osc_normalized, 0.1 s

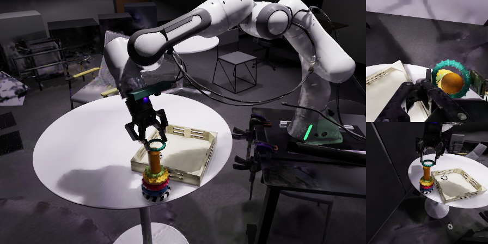R 579 377 220, -45 37 -82, 65 76 -1, 64. Camera 405 1069 741, 11 -84 -53, -99 -13 0

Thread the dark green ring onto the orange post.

[-0.001, 0.001, -0.006, 0.000, 0.000, 0.000, 0.00]
